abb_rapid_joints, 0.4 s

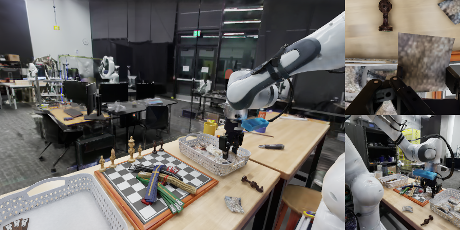R joints -6 -26 -14 -154 -6 127 -10, 348 -125 122, -4 2 -100, 9 100 2, 56. Camera 58 498 443, 70 -67 -24, -68 -73 6
MoveAbsJ [-6.0,-26.1,-14.2,-153.9,-5.8,126.9,-9.8], vmax, fine, tool0;
g_MoveTo 55.8;

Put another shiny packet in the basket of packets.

MoveAbsJ [-7.8,-5.8,-24.5,-137.3,-1.5,133.1,-25.0], vmax, fine, tool0;
g_MoveTo 16.1;
